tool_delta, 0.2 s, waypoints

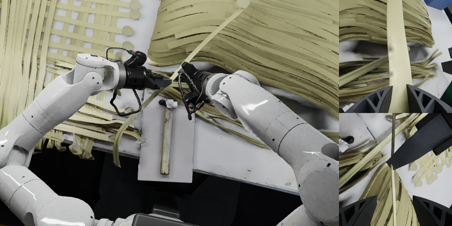R 51 946 308, -44 79 43, -60 -61 51, 40. L -6 995 308, 82 56 11, 52 -65 -55, 24. Camera 1246, 0 98 20, 100 0 0

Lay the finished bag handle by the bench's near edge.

R501499508500500500493 L501507499500500500476
